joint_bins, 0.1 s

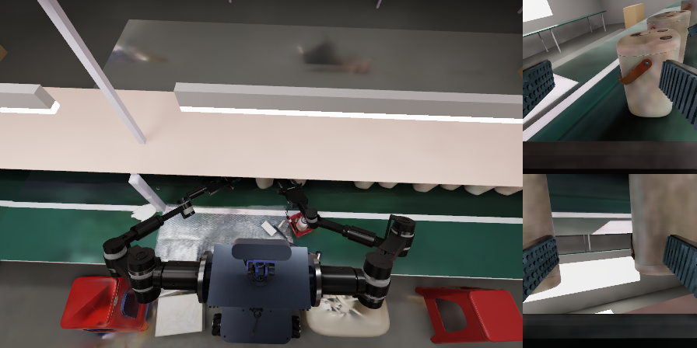R joints -41 46 -100 -29 37 -76, 588 -142 116, 86 35 -36, -34 93 9, 84. L joints 39 38 -82 -34 -27 -16, 607 151 174, 62 -77 -17, -78 -59 -21, 84. Camera -90 9 1422, 48 0 -88, 3 -100 2

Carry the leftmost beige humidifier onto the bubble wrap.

128 128 128 128 128 128 255 132 140 136 115 131 116 255
